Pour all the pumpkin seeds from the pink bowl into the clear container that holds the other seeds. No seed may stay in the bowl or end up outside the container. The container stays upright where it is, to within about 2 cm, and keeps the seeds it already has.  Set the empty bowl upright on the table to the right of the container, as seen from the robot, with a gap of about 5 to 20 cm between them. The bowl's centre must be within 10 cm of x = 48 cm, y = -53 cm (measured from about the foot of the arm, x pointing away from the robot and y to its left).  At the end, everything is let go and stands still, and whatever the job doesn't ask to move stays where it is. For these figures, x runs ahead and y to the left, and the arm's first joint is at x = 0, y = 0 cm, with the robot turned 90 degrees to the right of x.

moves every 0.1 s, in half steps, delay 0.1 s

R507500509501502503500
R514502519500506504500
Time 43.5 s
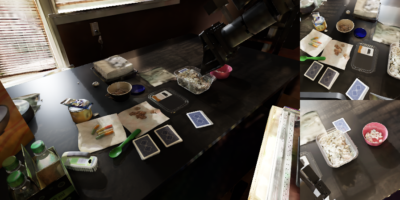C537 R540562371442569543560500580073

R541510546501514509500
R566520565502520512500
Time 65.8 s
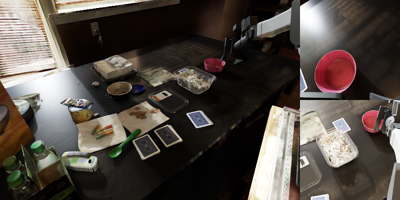C537 R602602470490566574598520495074

R499430508520500498500
R499430508520500500500
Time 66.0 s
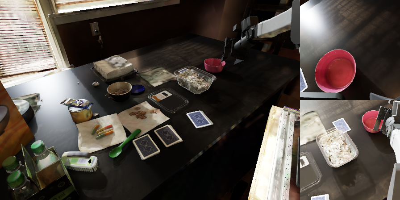C537 R602602470490566574598520495074

R499430508520500500500
R499430508520500500500
R498434510518500499500
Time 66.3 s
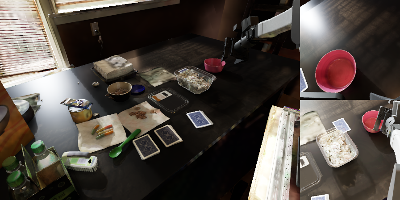C537 R602601470490565575598521495074

R498446510516500498500
R499470506509500499500
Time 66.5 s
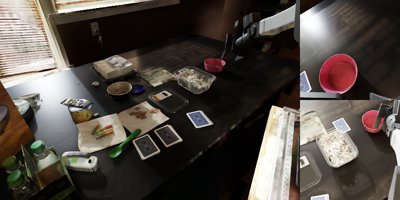C537 R602596471490561578598521496074

hold
R502518496
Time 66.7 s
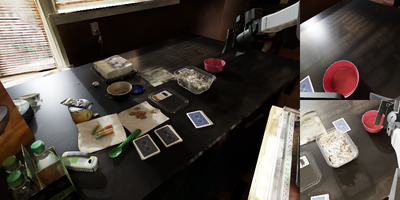C537 R602591472490558581598521497074

R502522494494502499500
R502520494
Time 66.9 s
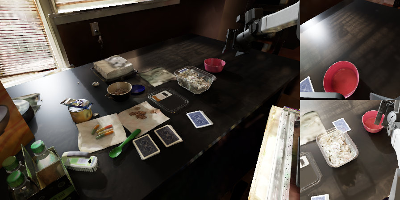C537 R602591472490557581598521497074

R502518496
R500516496
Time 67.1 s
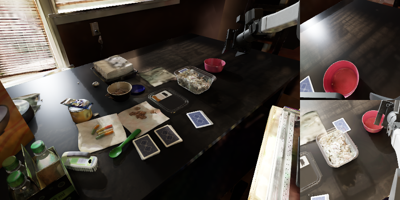C537 R602592472490558581598521497074

R500516496
R502516496
R502516496
R502514496
R502514496
R502514496
R502514496
R499512497
R499512497
R499512497
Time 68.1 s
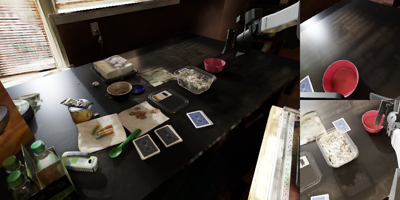C537 R602592472490558581598521497074

R501510498
R500508500
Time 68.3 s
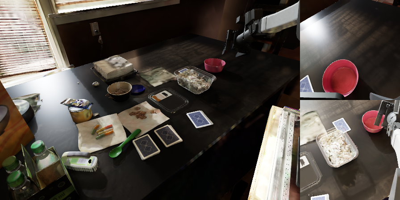C537 R602593472490559580598521497074

hold
hold
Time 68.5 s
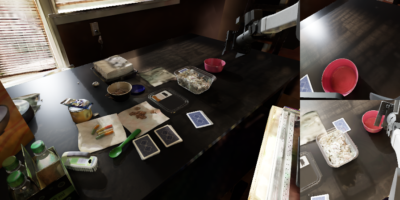C537 R602593471490559580598521496074

hold
R499494502
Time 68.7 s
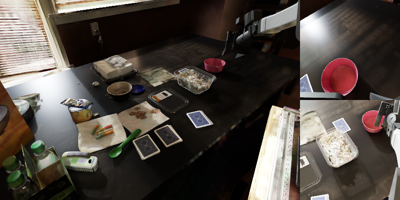C537 R602594471490560580598521496074

R499496502
R499496502
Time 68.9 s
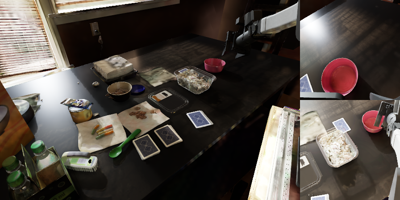C537 R602594471490560580598521496074

R499496502
R499496502
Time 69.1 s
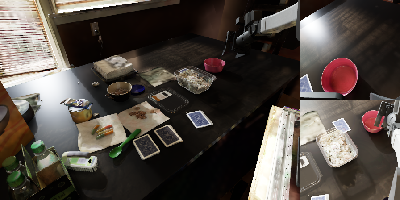C537 R602594471490560580598521496074

R499496502
R502496501
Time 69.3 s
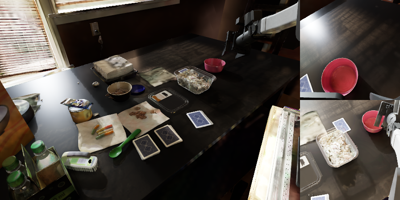C537 R602594471490560580598521496074

R499496502
R499496502
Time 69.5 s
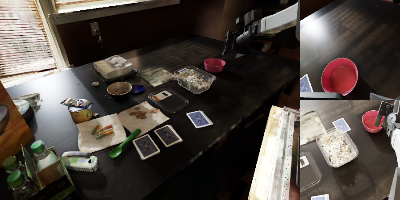C537 R602594471490560580598521496074

R499496502
R502496501
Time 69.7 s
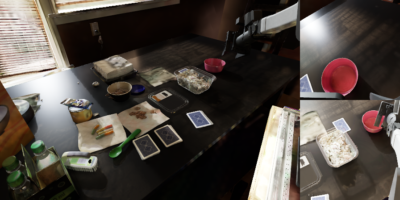C537 R602594471490560580598521496074

R500496500
done
